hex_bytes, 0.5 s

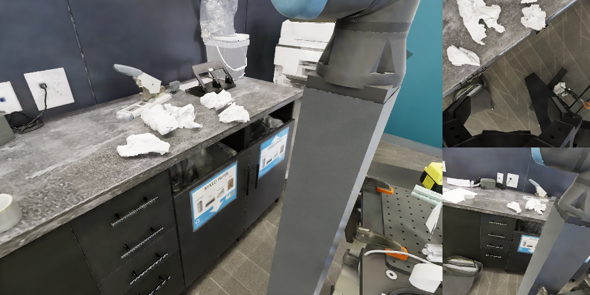R 8 -143 682, -3 100 6, 98 2 19, 85. Camera 422, 0 52 85, 100 0 0

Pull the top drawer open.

7866EEE2E919BCB327003
